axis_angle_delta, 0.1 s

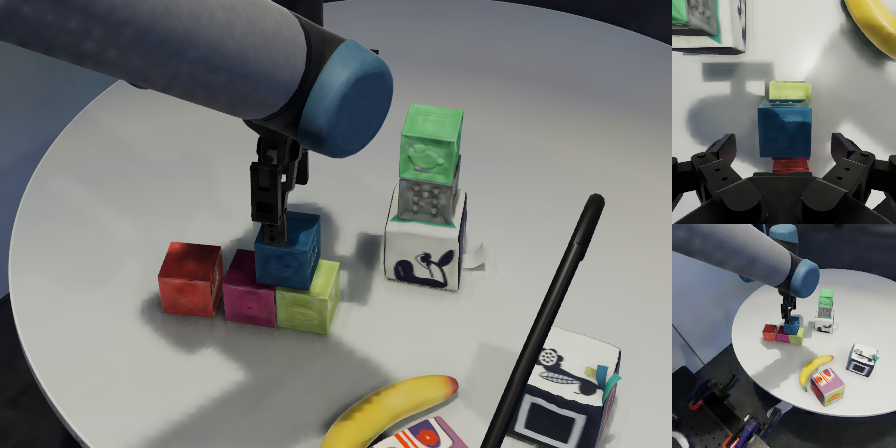R 598 33 135, 1 0 -100, -93 -36 -1, 85. Camera 5 -408 750, 64 41 -65, 54 -84 0

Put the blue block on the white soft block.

position: -0.1 -0.1 -4.2; rotation: 0.12 0.99 -0.02 0.4
